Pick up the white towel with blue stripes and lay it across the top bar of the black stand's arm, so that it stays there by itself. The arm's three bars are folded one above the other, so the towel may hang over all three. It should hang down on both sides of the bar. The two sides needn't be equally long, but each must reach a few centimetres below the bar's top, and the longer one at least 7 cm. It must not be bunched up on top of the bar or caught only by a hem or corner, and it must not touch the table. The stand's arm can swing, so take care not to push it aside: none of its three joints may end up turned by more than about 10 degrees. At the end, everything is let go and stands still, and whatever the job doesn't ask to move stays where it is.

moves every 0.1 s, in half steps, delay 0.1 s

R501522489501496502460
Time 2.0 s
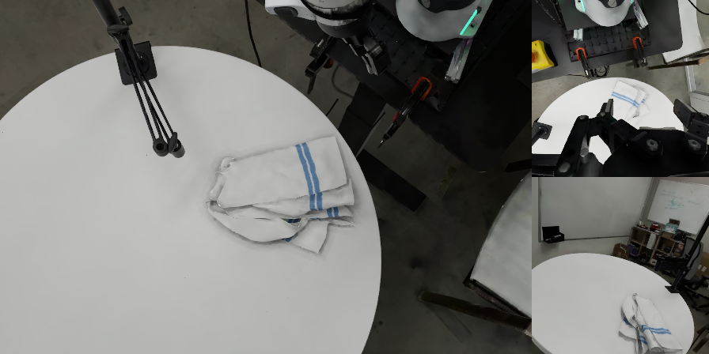C580 R534723339525597498559483421084e606627417

R499544477502494506460
R498576461503488510460
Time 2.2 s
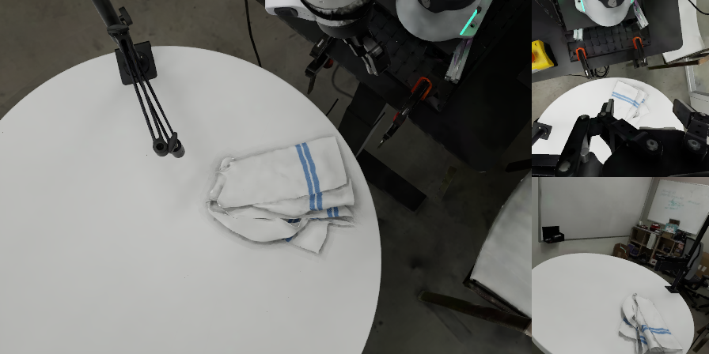C580 R534724339525597498559483421077e606627416

R498602448504486511470
R500630435504482513480
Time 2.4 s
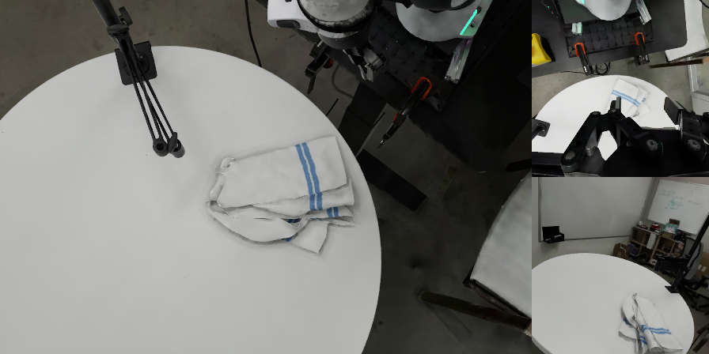C580 R534730335521598499562486423053e602625414

R499650427504480513490
R500664422506480513500
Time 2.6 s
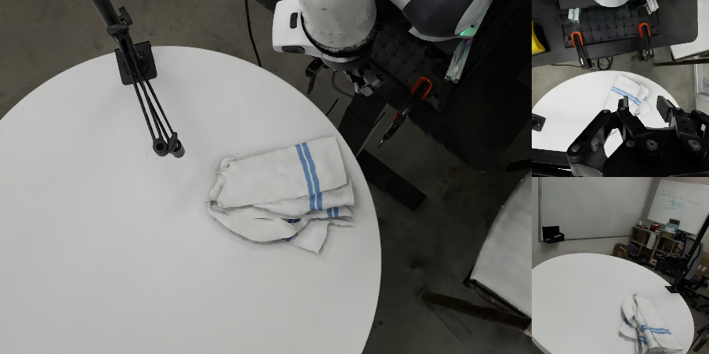C580 R534740330516599500567489426042e597621408

R500672422506480513500
R498678423506482511500
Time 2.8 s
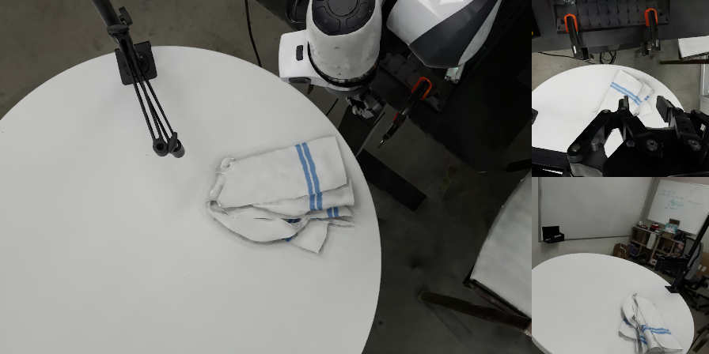C580 R534752325512599502571493430043e588618398

R499682425506484511500
R498684429505486509500
